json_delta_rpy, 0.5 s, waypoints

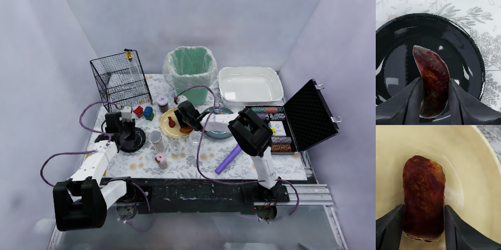R 390 65 26, 65 38 -66, 51 -86 0, 35. L 282 321 84, 68 1 -73, -2 -100 -2, 22. Camera -119 25 848, 50 1 -87, 0 -100 -2

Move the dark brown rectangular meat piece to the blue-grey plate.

{"right": {"position": {"x": -8.4, "y": -5.4, "z": 40.4}, "rotation": {"roll": 2.6, "pitch": -2.4, "yaw": 0.4}, "grip": 0.32}, "left": {"position": {"x": 0.0, "y": 0.0, "z": -0.1}, "rotation": {"roll": 0.0, "pitch": 0.1, "yaw": 0.0}, "grip": 0.19}}
